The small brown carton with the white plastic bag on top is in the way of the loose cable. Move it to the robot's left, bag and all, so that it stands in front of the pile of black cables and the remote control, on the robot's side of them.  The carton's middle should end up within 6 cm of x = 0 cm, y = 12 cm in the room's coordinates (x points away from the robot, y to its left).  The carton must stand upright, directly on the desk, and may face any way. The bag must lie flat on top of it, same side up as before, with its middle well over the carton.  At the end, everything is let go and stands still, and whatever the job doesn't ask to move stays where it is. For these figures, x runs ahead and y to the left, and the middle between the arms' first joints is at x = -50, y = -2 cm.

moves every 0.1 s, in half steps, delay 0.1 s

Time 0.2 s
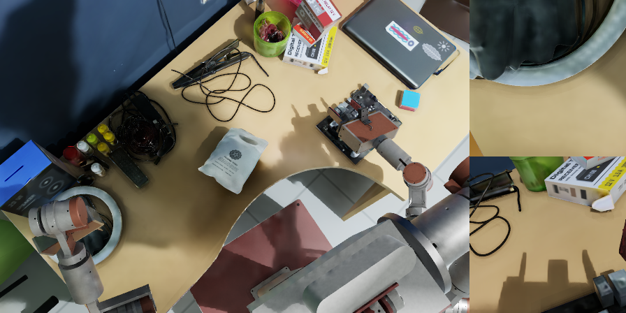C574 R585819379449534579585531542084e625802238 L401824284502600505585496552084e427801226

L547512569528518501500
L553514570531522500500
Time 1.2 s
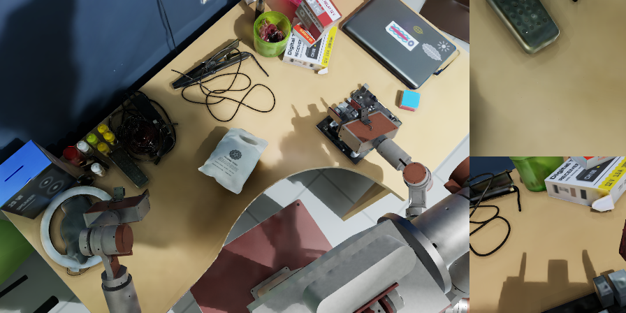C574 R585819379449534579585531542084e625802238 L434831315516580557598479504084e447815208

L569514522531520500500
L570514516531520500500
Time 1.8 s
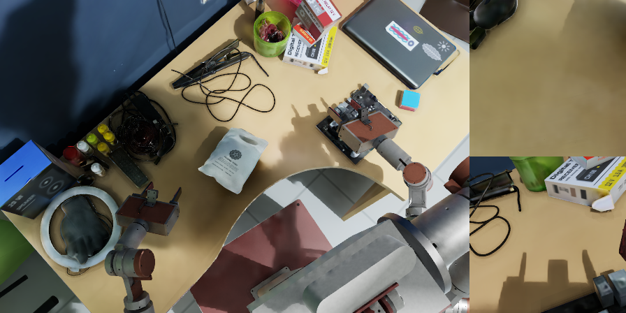C574 R585819379449534579585531542084e625802238 L458834319533554577594483471084e458819187

L577516489529520499500
L577516482529520499500
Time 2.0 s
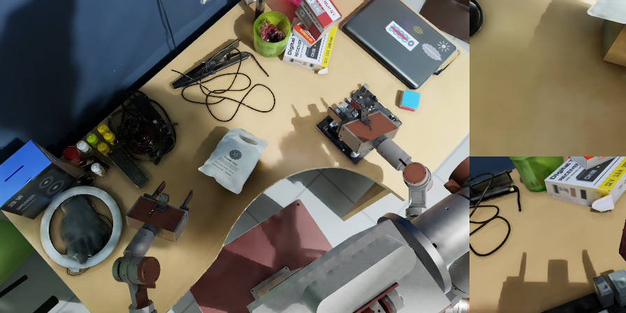C574 R585819379449534579585531542084e625802238 L467835318540545580592487462084e458819180

L579514476530520497500
L571514476525518497500
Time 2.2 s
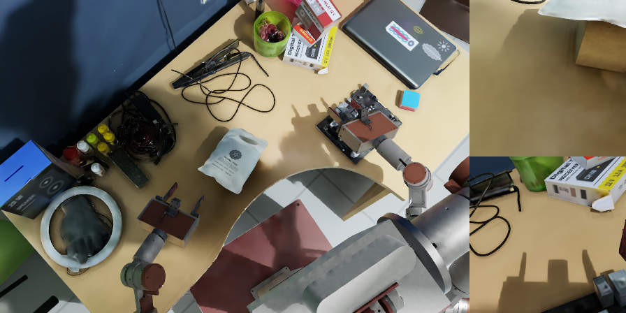C574 R585819379449534579585531542084e625802238 L476837316546535581588493453084e457818174

L562512475523516498500
L549508478517512499500
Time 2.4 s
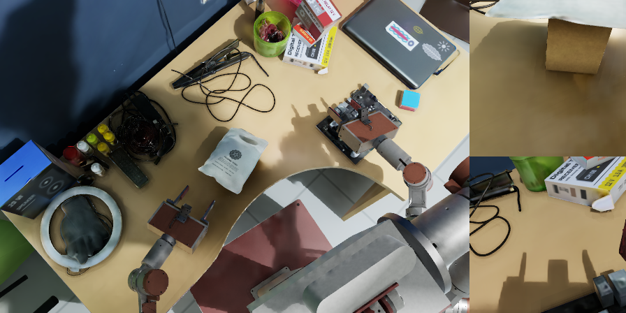C574 R585819379449534579585531542084e625802238 L483838313552527581585497447084e455818170

L537508483513508498500
L519504493507504500500e479496492
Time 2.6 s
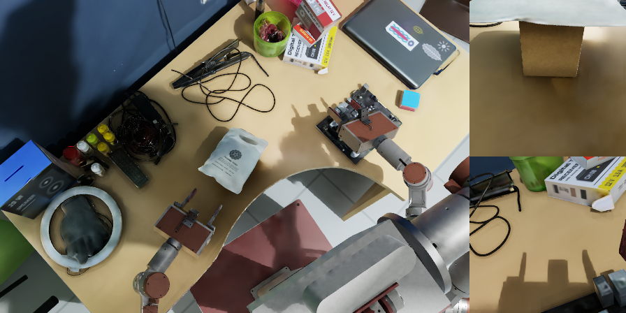C574 R585819379449534579585531542084e625802238 L487838311555523581583500444084e453817168

Le484498499
hold
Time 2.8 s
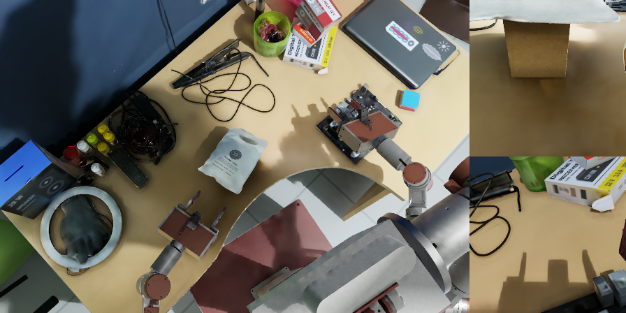C574 R585819379449534579585531542084e625802238 L488839310555522580582500443084e451817167

hold
hold
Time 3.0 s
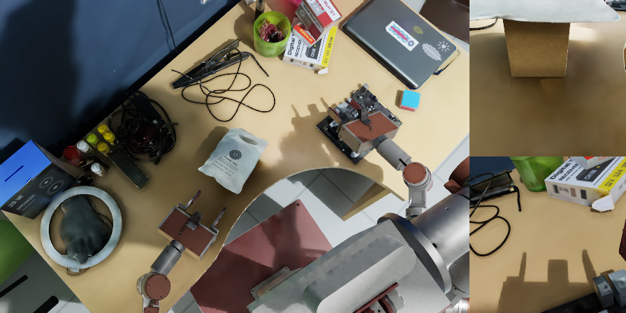C574 R585819379449534579585531542084e625802238 L488839311555522580582500443084e451817168

L506516520
L515534537
L527534555
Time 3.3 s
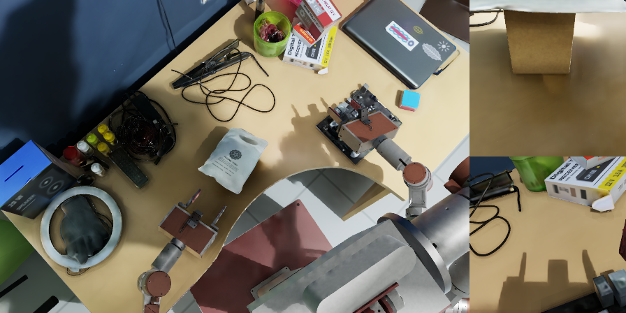C574 R585819379449534579585531542084e625802238 L489843314555523580582500443084e452818172

L534532566
L535520564
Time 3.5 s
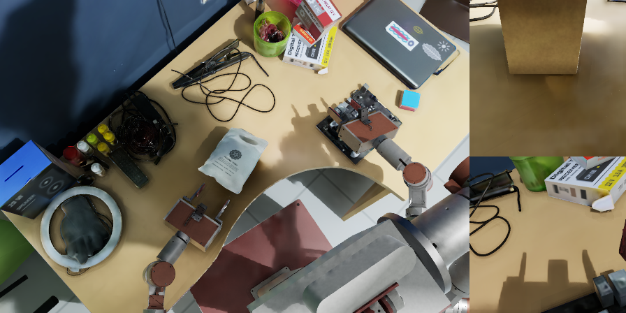C574 R585819379449534579585531542084e625802238 L493847321555523580583500444084e454819178

L534510559
L530504550
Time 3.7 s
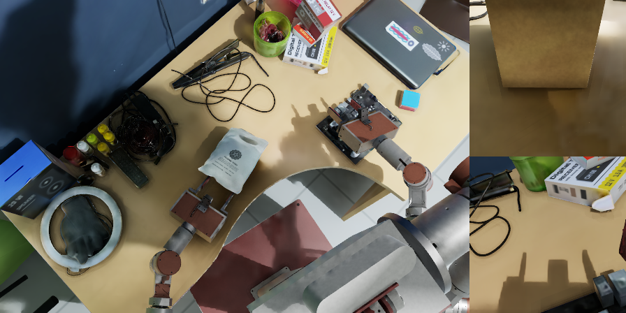C574 R585819379449534579585531542084e625802238 L497848327555523580583499444084e456819185

L527502540
L520500529
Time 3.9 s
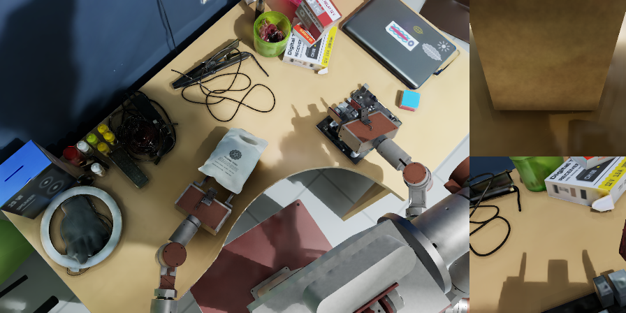C574 R585819379449534579585531542084e625802238 L500849332555523580583499444084e458819189

L512498522
L507500511
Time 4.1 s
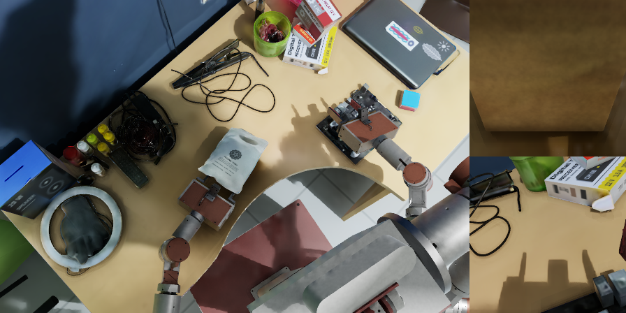C574 R585819379449534579585531542084e625802238 L501849334555523580582500443084e459819191

hold
hold
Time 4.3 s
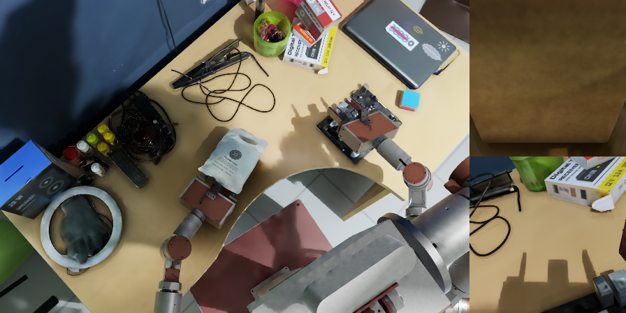C574 R585819379449534579585531542084e625802238 L502849334555523580582500443084e460819192

hold
L499500502500500500460
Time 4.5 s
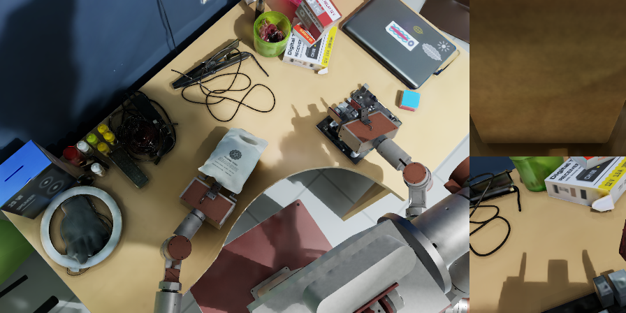C574 R585819379449534579585531542084e625802238 L502849334555523580583500443084e460819192

L500500500500500500460
L500500500500500500460
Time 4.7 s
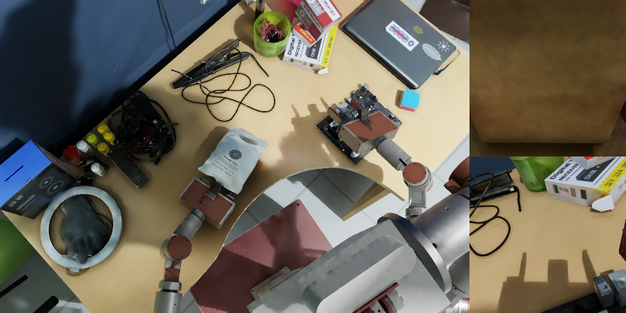C574 R585819379449534579585531542084e625802238 L501849335555523580582500443065e460819192

L500500500500500500460
L500500500500500500460
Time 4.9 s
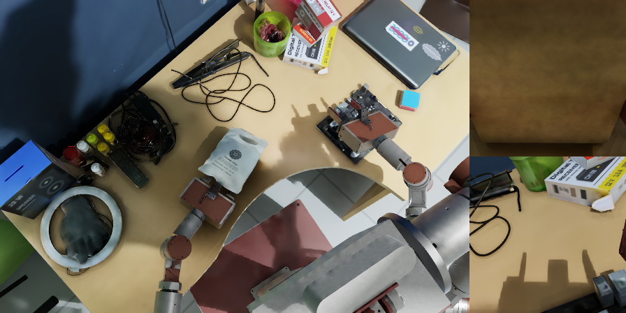C574 R585819379449534579585531542084e625802238 L501849335555523580582500443064e460819192

hold
L500492500
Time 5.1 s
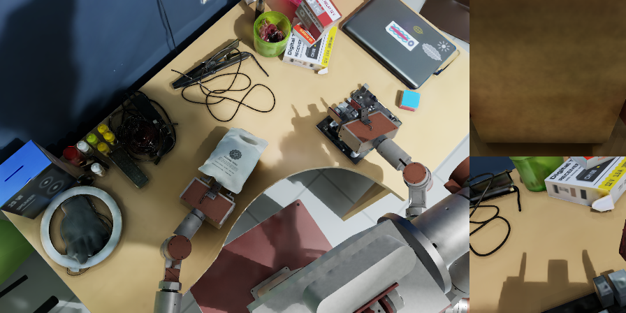C574 R585819379449534579585531542084e625802238 L501849335555523580582500443064e460819192

L500486500
L500482500
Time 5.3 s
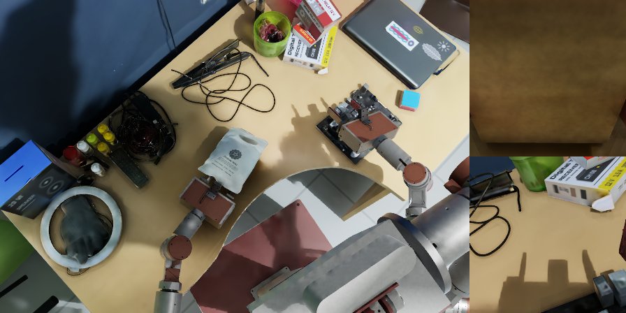C574 R585819379449534579585531542084e625802238 L501848335555523580583500444064e460819192

L500476500
L500480500
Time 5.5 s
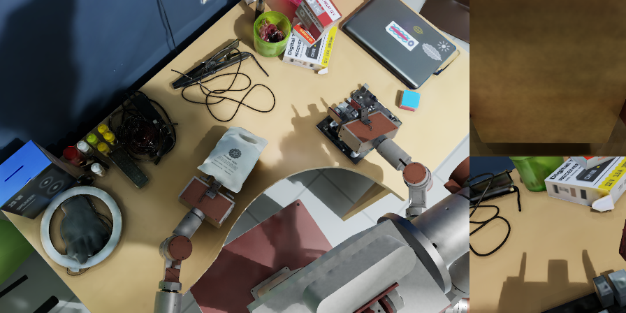C574 R585819379449534579585531542084e625802238 L501845335555523580583500444064e460819192

L500484500
L500492500
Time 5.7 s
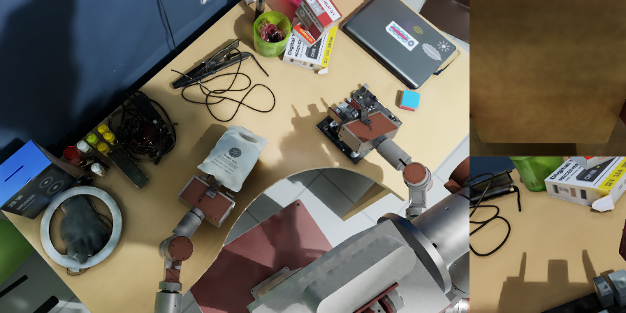C574 R585819379449534579585531542084e625802238 L501844335555523580583500444064e461819192

Le490500501
Le490500501
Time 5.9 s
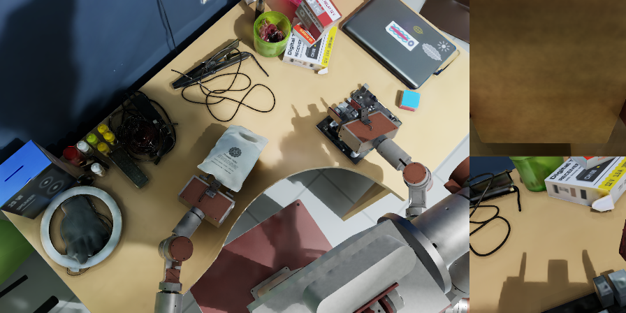C574 R585819379449534579585531542084e625802238 L502843335555523580582499443064e460819191

hold
hold
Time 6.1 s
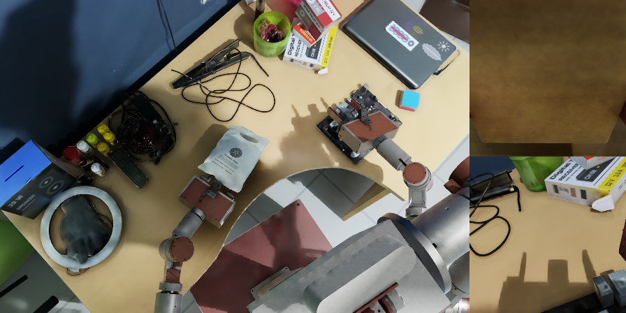C574 R585819379449534579585531542084e625802238 L502844334555523580582500443064e460819191

hold
L487500494
L473500490500496500490
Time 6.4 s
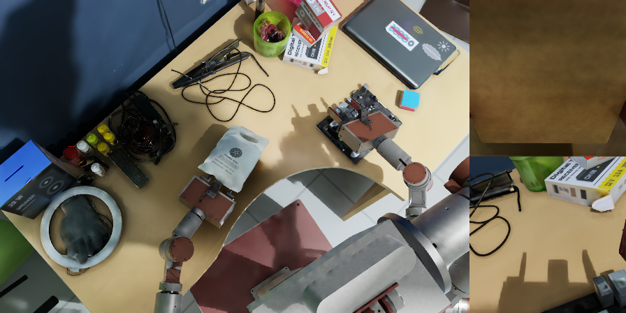C574 R585819379449534579585531542084e625802238 L501843334555523580582499443064e459819191

L456500484500492500490
L443500479500490500490
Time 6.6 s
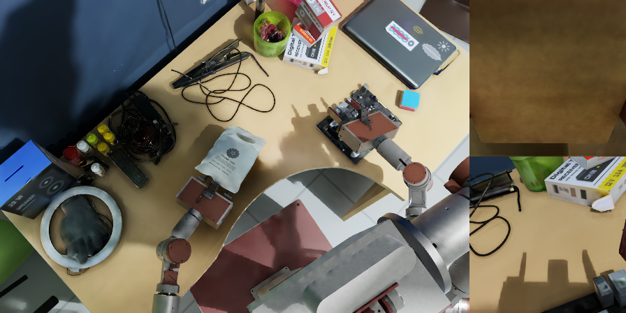C574 R585819379449534579585531542084e625802238 L497843333553523582584500445064e458819188

L425502472500488500490
L415502471500486500490
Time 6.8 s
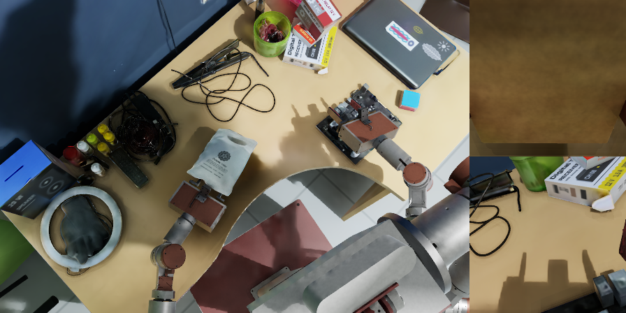C574 R585819379449534579585531542084e625802238 L489843330549523584586499449064e456819184

L408502466500484500490
L405502464500482500490
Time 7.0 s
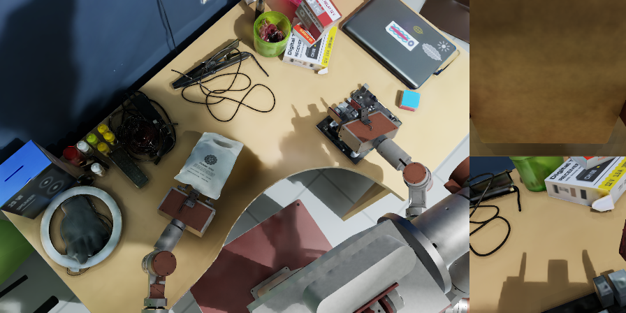C574 R585819379449534579585531542084e625802238 L479843327544522587589500455064e454818179

L410502467498484499490
L417502470498486499490
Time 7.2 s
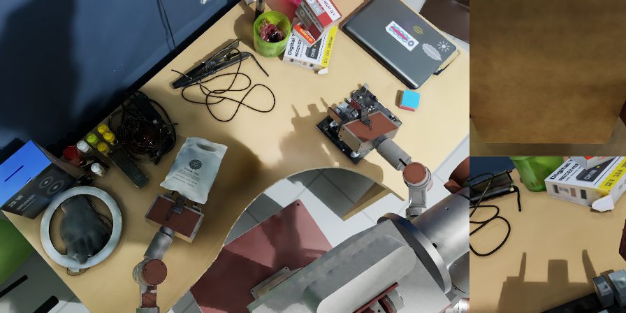C574 R585819379449534579585531542084e625802238 L469843323539523589592499460064e451818174

L433502475500488500490
L444502480500492500490
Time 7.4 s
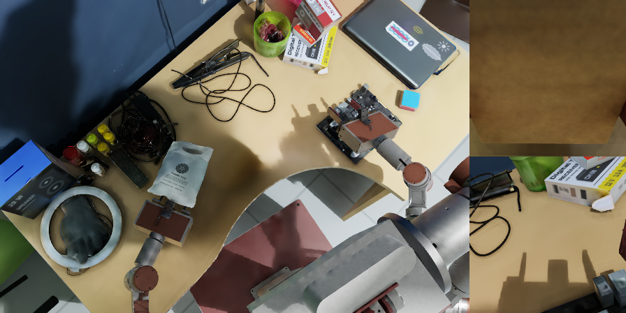C574 R585819379449534579585531542084e625802238 L461843320534523591594499465064e449817171

L459500486500494500490
L469500490499494502490e506498490
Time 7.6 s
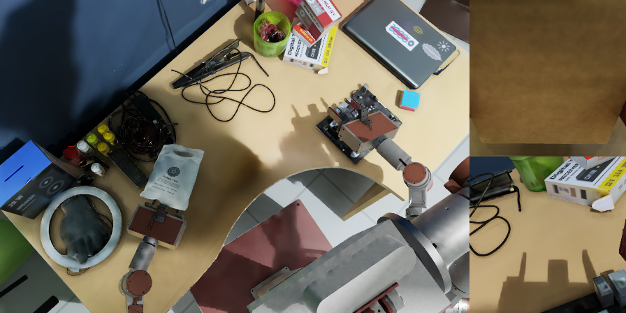C574 R585819379449534579585531542084e625802238 L456843319532523592594499467064e448816169

L485500493e510500495
hold
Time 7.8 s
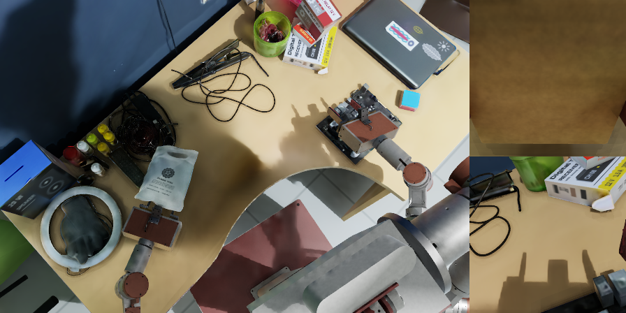C574 R585819379449534579585531542084e625802238 L454843318530523592595500469064e449816168

hold
hold
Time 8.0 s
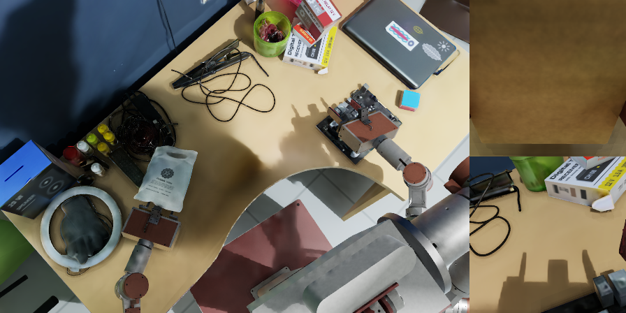C574 R585819379449534579585531542084e625802238 L454843318530523592595500469064e449816168

L500510500500500500507
L500520500
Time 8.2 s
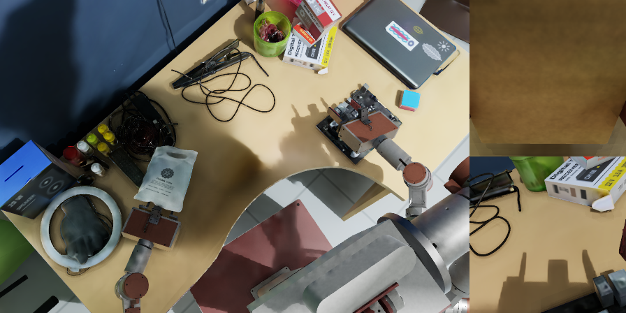C574 R585819379449534579585531542084e625802238 L454843318530523592595500469064e449816168

L500524500
L500524500501500498507
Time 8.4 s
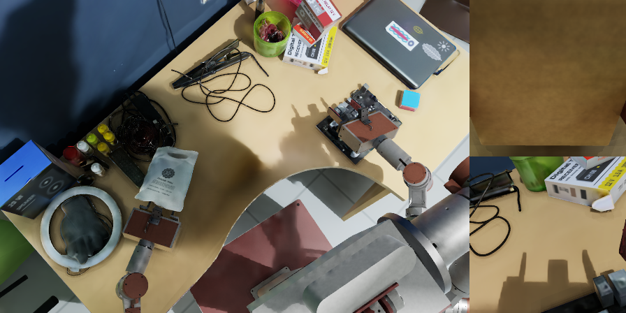C574 R585819379449534579585531542084e625802238 L454846318530523592595500469065e448816168

L499518502
L499512502
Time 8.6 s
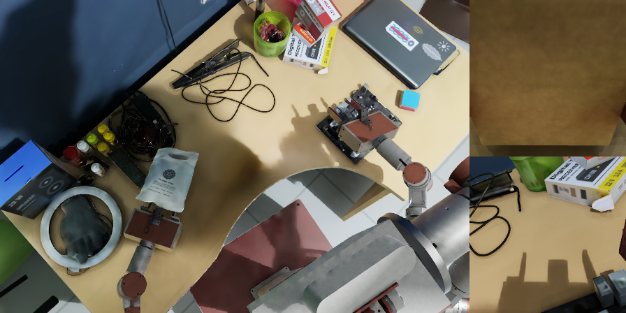C574 R585819379449534579585531542084e625802238 L454848318531522592595499469065e448816168

L500506500
hold
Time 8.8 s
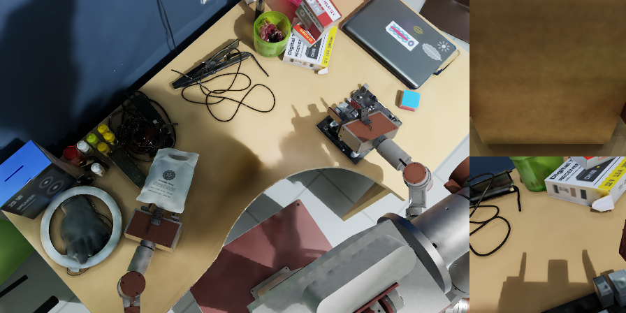C574 R585819379449534579585531542084e625802238 L454849318531522592595500468065e448816169

hold
hold
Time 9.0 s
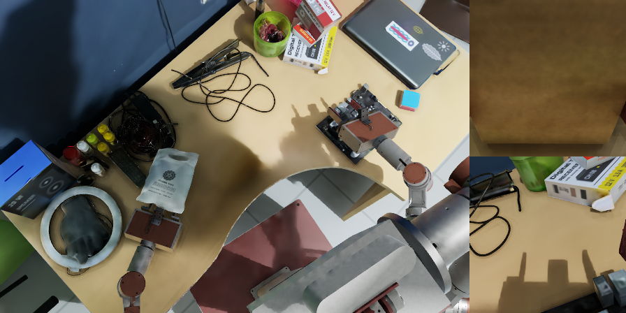C574 R585819379449534579585531542084e625802238 L454849318531522592595500468065e448816169

L500500500500500500519
L500500500500500500519
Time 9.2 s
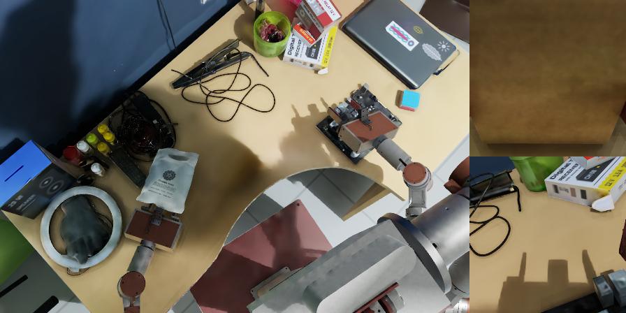C574 R585819379449534579585531542084e625802238 L454849318531522592595500468078e448816169

L500500500500500500505
hold
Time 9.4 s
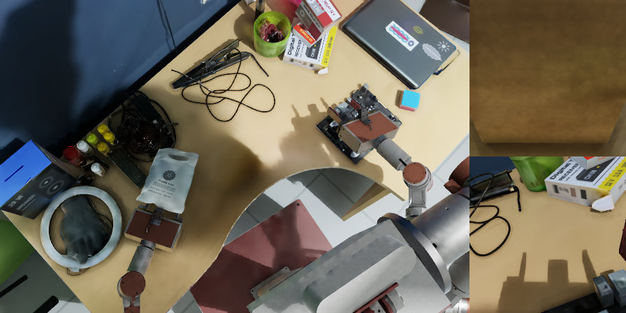C574 R585819379449534579585531542084e625802238 L454849318531522592595500468083e448816169

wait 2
L493498481
L488498462
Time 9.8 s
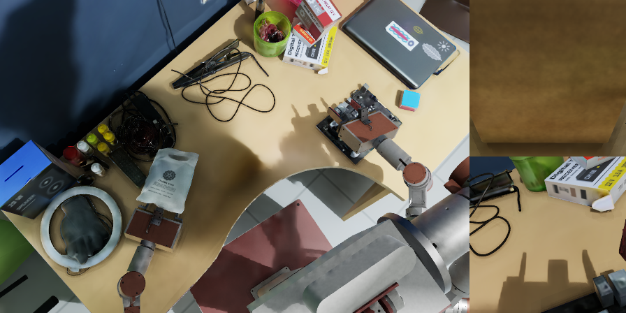C574 R585819379449534579585531542084e625802238 L454849317531522592595499469083e448816167

L482496442
L477488427
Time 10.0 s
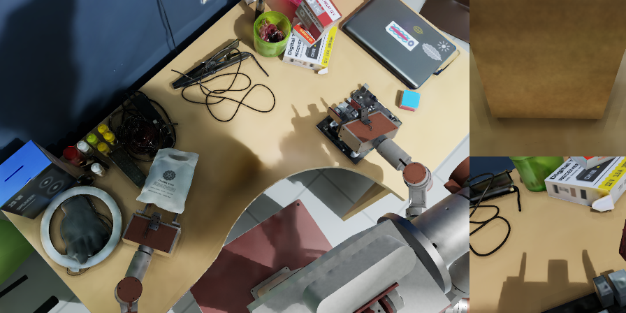C574 R585819379449534579585531542084e625802238 L452848311531522593595499469083e447814162

L475480426
L477474431
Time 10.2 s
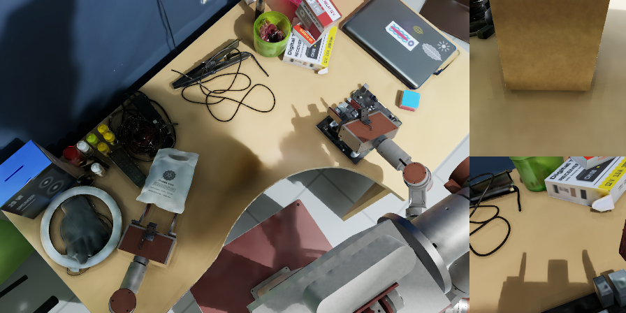C574 R585819379449534579585531542084e625802238 L449846303531522593595499469083e446812155

L483476447
L489478460
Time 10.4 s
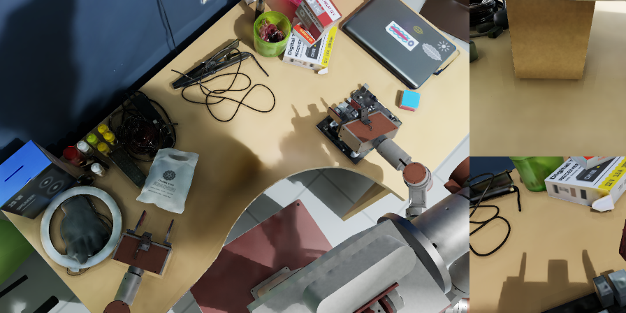C574 R585819379449534579585531542084e625802238 L447843297531522593595499469083e445810149

L495486481
L500498496e508502498
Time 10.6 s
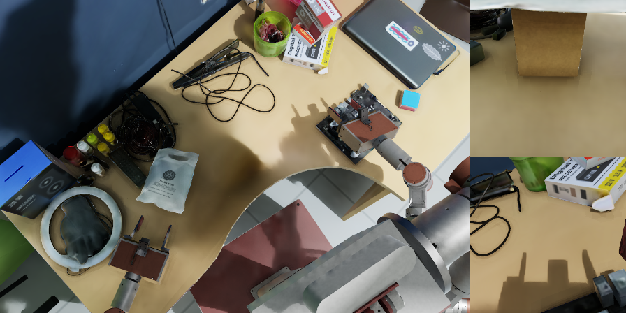C574 R585819379449534579585531542084e625802238 L446841294531522592595499469083e445808147

Le511504502
hold
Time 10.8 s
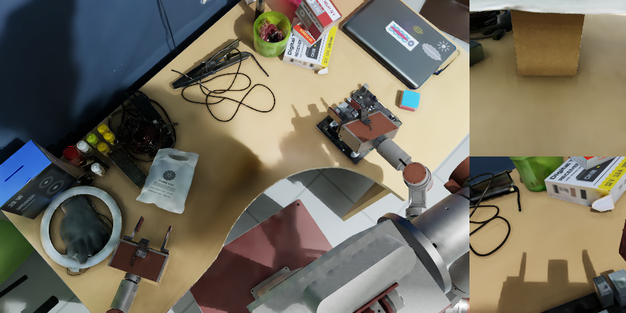C574 R585819379449534579585531542084e625802238 L446841294531523592595499468083e445808146

hold
hold
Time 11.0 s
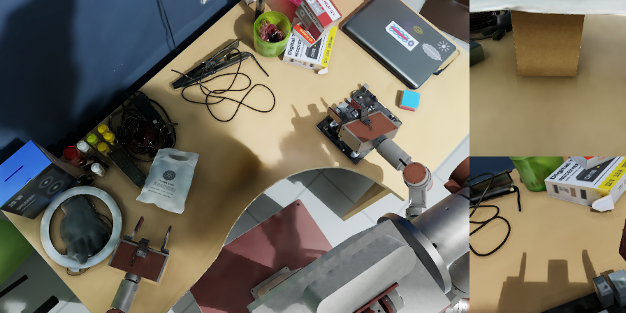C574 R585819379449534579585531542084e625802238 L446841294531522592595499469083e445809146

hold
hold
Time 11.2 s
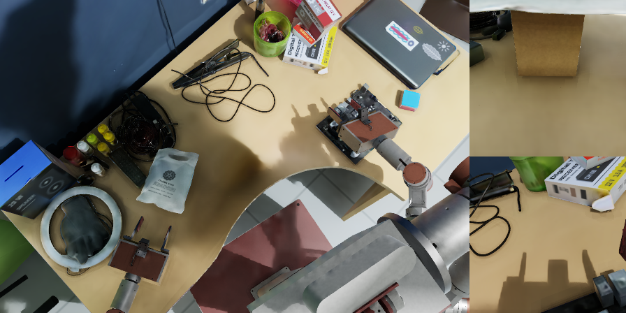C574 R585819379449534579585531542084e625802238 L446841294531522592595499469083e445809146

hold
hold
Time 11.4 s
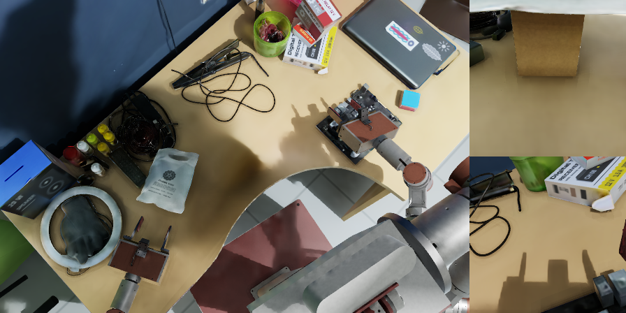C574 R585819379449534579585531542084e625802238 L446841294531523592595499469083e445809146

hold
hold
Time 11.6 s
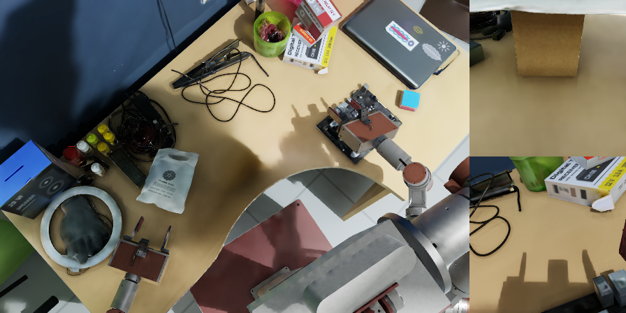C574 R585819379449534579585531542084e625802238 L446841294531523592595499469083e445809146

hold
hold
